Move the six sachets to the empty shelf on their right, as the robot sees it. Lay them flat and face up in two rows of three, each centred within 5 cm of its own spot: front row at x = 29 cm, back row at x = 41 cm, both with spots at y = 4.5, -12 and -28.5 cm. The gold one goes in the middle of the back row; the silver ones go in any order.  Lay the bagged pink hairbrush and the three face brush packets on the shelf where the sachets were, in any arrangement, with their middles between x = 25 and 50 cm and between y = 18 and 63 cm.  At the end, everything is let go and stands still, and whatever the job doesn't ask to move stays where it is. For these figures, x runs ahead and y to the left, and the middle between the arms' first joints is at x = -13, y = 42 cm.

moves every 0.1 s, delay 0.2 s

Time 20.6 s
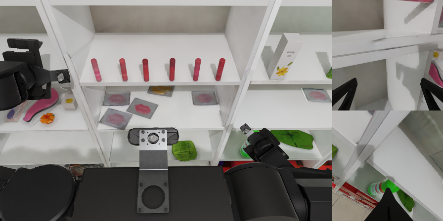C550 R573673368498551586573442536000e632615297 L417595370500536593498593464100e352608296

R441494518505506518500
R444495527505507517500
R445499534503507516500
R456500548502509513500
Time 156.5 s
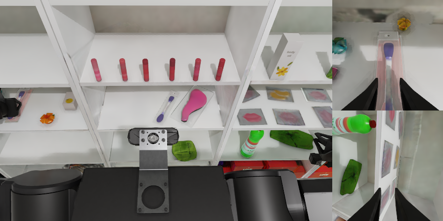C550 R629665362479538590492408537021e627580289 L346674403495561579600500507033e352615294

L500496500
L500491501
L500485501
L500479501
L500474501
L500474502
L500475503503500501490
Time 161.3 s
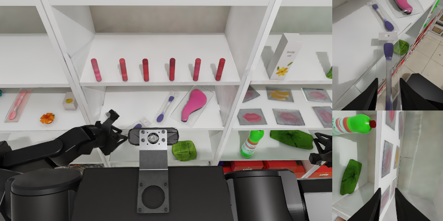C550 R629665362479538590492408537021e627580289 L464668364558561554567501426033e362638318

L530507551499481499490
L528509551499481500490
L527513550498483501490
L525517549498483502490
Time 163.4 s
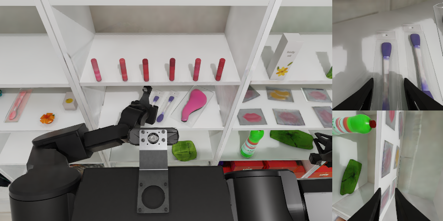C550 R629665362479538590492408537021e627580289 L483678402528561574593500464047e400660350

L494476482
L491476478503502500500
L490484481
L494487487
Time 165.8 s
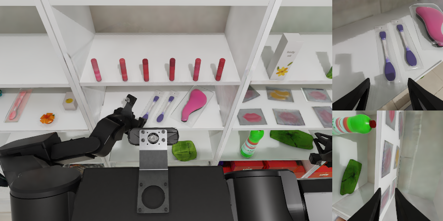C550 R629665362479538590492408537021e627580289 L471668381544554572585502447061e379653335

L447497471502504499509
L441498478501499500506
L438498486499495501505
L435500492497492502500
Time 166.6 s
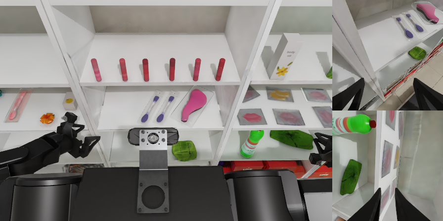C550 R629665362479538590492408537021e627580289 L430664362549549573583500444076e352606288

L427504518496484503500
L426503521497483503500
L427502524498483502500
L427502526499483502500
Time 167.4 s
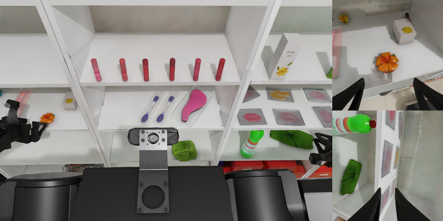C550 R629665362479538590492408537021e627580289 L378665373515558580598500482076e355589277

L441504540500486500500
L443504544500487500500
L461507548500491499500
L475509548500494499500
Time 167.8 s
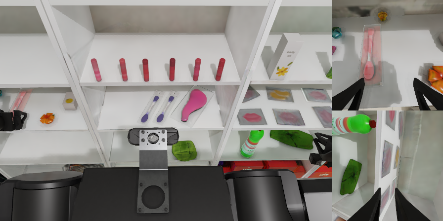C550 R629665362479538590492408537021e627580289 L355667385499560580600501501076e353598281

L489507537501497498500
L493504524
L493501510
L494498506
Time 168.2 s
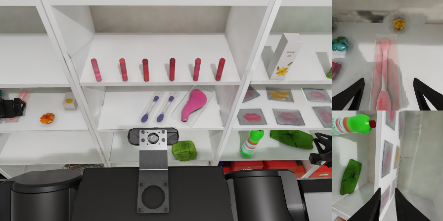C550 R629665362479538590492408537021e627580289 L347671400495562579600500506076e351611290

L499499504
L500500504
L501500504
L500500504
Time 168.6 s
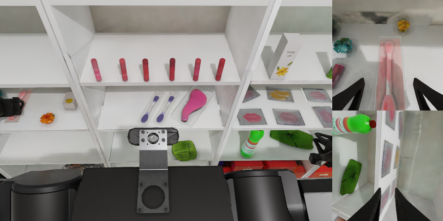C550 R629665362479538590492408537021e627580289 L345671401494561579600500508076e351612291

L500500503
hold
hold
hold
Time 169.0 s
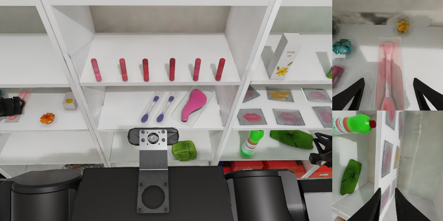C550 R629665362479538590492408537021e627580289 L345671401494561579600500508076e351613292

hold
L501504499
L502507499
L502515498
L503523497
L501523495
L500521494497501501500
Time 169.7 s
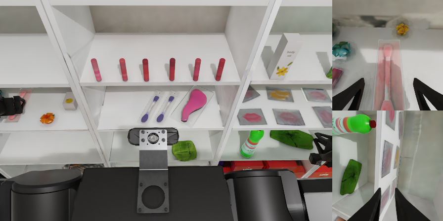C550 R629665362479538590492408537021e627580289 L346671403494559581600499507076e351614292

L499512496
L499510496
L500510495
L501510495
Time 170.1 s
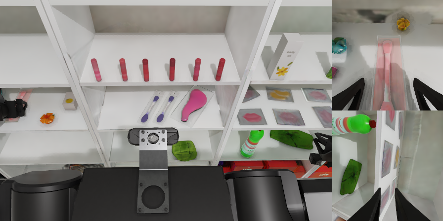C550 R629665362479538590492408537021e627580289 L346675402494559580600500507076e352615293

L501510495
L500510495
L501507497
L500503499
hold
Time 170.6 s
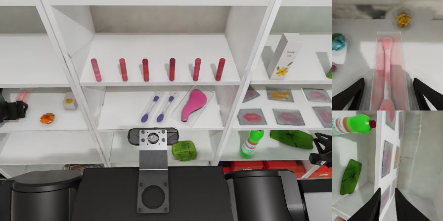C550 R629665362479538590492408537021e627580289 L346677402494560580600500507076e352615293

L500501499499500499464
L500501499499500499464
L499500500500499500477
L500500500500499500492
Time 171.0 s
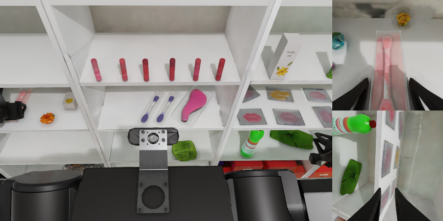C550 R629665362479538590492408537021e627580289 L346677401495561579600500506056e352615293

L501500500500500500492
L502500500500501500492
L501499500
L501497500
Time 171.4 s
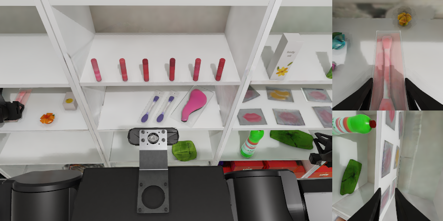C550 R629665362479538590492408537021e627580289 L346677401494561579600500507049e352615293

L501491500
L500486500
L500480500
L500474501
L499474502
L499476503503499500490
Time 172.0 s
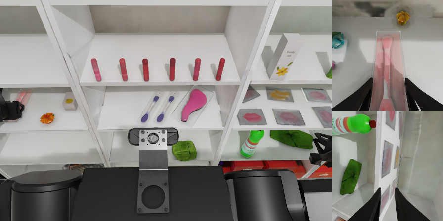C550 R629665362479538590492408537021e627580289 L346676401495563578600500506049e351614293

L498482503
L499485502
L498486503
L498486503
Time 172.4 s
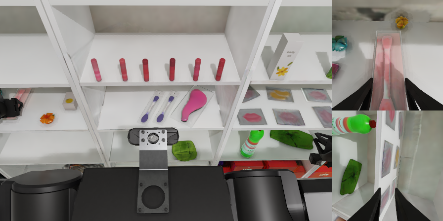C550 R629665362479538590492408537021e627580289 L347673401495563578600500507049e351613292

L498487502
L498487502
L498490501
L499494501
L500498501
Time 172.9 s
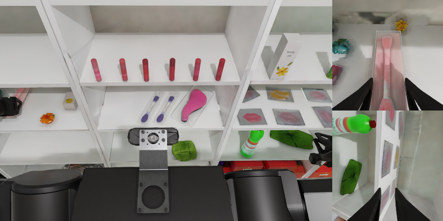C550 R629665362479538590492408537021e627580289 L346670401495562578600500507049e351613291

hold
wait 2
L503499494500502500490
L506499487500504500490
L512501468499509501490
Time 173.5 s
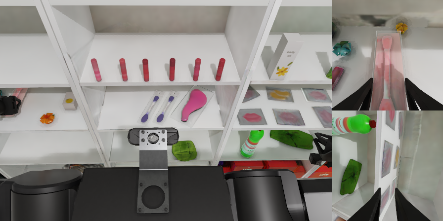C550 R629665362479538590492408537021e627580289 L346669401495561579600500507049e351611290

L518507453498513501490
L524512439496516501490
L527511436495517501490
L529511434495518501490
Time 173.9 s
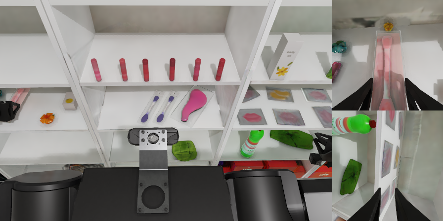C550 R629665362479538590492408537021e627580289 L352665390506558582600500493049e352601283

L529510435496518501490
L534511438495517501490
L540510441495517500490
L551508449496518499490
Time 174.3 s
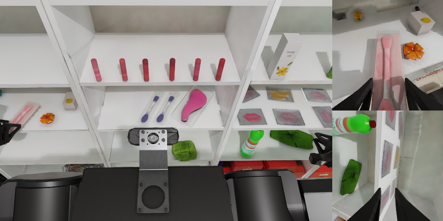C550 R629665362479538590492408537021e627580289 L364665368525558577595502468049e356585275

L555509454496517499490
L563506464497517498490
L567505470497516498490
L570503480499515498490
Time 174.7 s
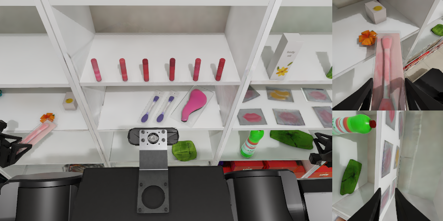C550 R629665362479538590492408537021e627580289 L383667351542561568584502446049e359577271

L572503484499515498490
L576503491499515497490
L577501496500514497490
L576498502501513497490
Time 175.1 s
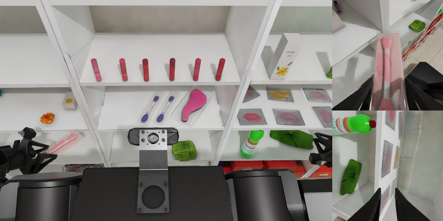C550 R629665362479538590492408537021e627580289 L407669344552563557573501432049e358581273

L575498503501512497490
L573497509501510496490
L571497511501508496490
L565496520502504496490
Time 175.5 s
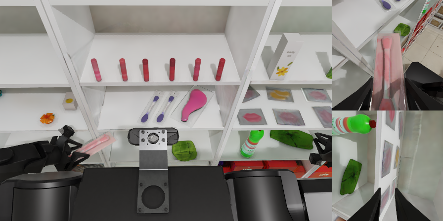C550 R629665362479538590492408537021e627580289 L433670347559564549564500423049e353600284

L562496524502501496490
L551497535502495497490
L545498542501491497490
L528501550501485498490
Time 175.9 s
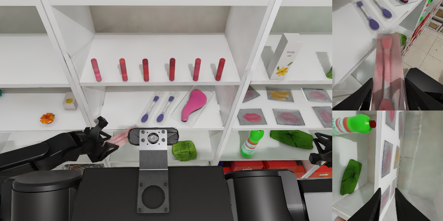C550 R629665362479538590492408537021e627580289 L455670358560563550564500423049e356629306

L516504556500481499490
L507508556499479500490
L506507557500479500490
L507512552499481500490
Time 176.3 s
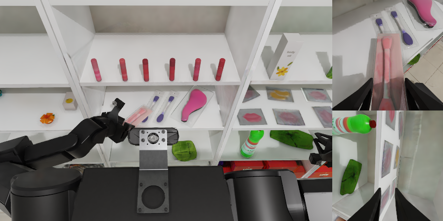C550 R629665362479538590492408537021e627580289 L464669378547560564581500441049e369647326

L507516550499482501490
L505523536499489501490
L506527522499496501490
L500524510497498501490
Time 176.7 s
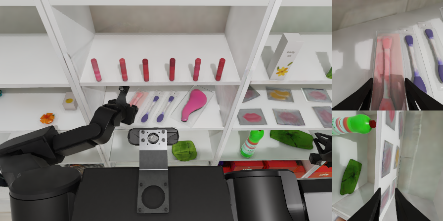C550 R629665362479538590492408537021e627580289 L465671398530559575593499464049e381653338

L501522503497499501490
L504512500
L504510498
L503509498498501501516
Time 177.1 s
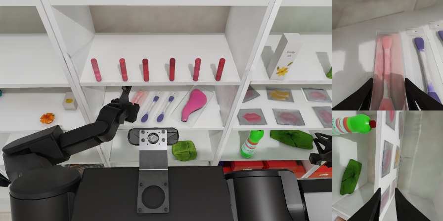C550 R629665362479538590492408537021e627580289 L465676403527560576594500466049e384655340

L503509498498501501516
L502508499499500500512
L502507498
L502505498
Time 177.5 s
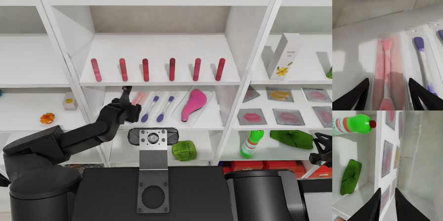C550 R629665362479538590492408537021e627580289 L465677403527560575594500466062e384655340

L501502499
hold
L501499499
L501497499
L499488494
L497480489
L494477481
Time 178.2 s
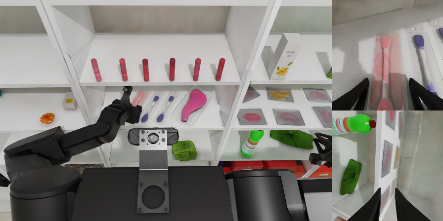C550 R629665362479538590492408537021e627580289 L465678402527561574594499466063e384656340

L490475478
L489482482
L494485487
L496489494
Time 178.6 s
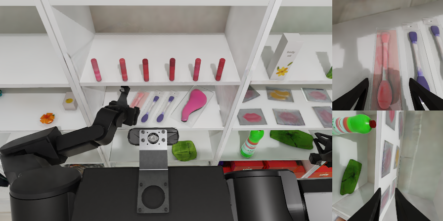C550 R629665362479538590492408537021e627580289 L464673395528562574594499466063e382654339

L497492498
L496493501
L496493501
L496493501
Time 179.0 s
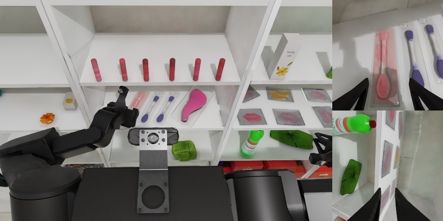C550 R629665362479538590492408537021e627580289 L464671393528561574594498465063e381653338

L496493501
L497494501
L498497500
L499498500
hold
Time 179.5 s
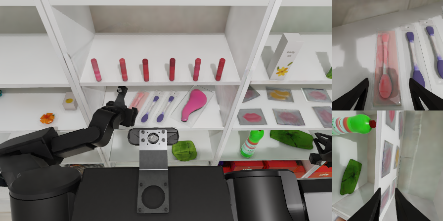C550 R629665362479538590492408537021e627580289 L463670393528561574594499465063e380653338

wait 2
L500498495
L501497489501500500500
L503495473503501499500
L504493461504501498500
L506499450503502497500
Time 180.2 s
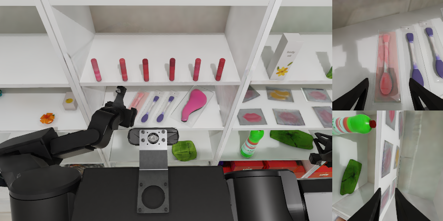C550 R629665362479538590492408537021e627580289 L462668391526558577594500467063e380653338

L507506448502503497500
L508513451501503498500
L507513457502503497500e508536478
L508516468498503498500e506533476
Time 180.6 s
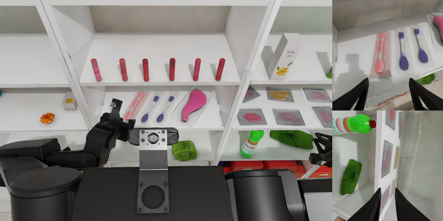C550 R629665362479538590492408537021e627580289 L462663375527548584595502469063e381656336

L505513478498501498500
L505502493
L504503495
L504503497
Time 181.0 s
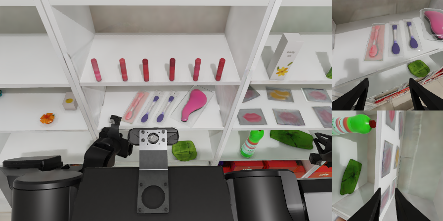C550 R629665362479538590492408537021e627580289 L463667365528546584595501467063e383665330

L504503497
L504503497
L504504497
L503503497
L501502499
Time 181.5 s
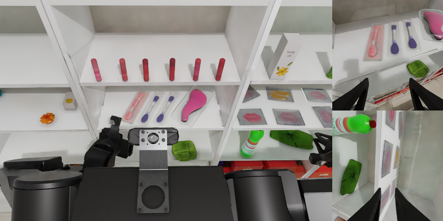C550 R629665362479538590492408537021e627580289 L464667365529546584594501467063e383666330

hold
hold
hold
hold
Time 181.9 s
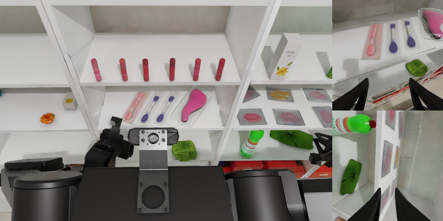C550 R629665362479538590492408537021e627580289 L464668364530546584594500467063e384666329

hold
hold
hold
hold
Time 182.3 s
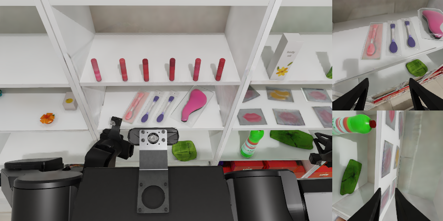C550 R629665362479538590492408537021e627580289 L464668364530546584594500467063e384666329

hold
hold
hold
hold
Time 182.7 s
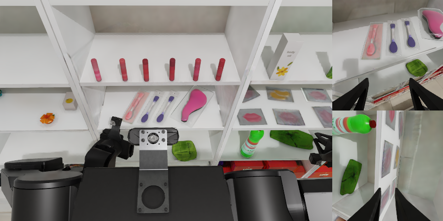C550 R629665362479538590492408537021e627580289 L464668364530546584594500467063e384666329

hold
